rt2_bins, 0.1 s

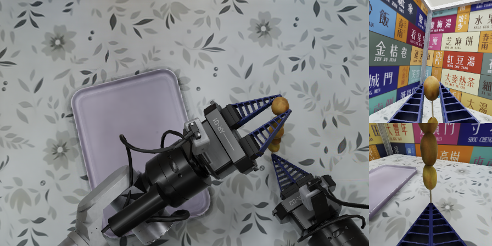R 350 -149 56, 85 49 -19, 50 -86 0, 2. L 387 -127 277, 45 -81 38, -89 -43 14, 26. Camera 134 28 1151, 26 -1 -97, -3 -100 0

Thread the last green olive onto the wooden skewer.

0 128 128 128 128 128 128 255 127 128 126 128 128 128 204
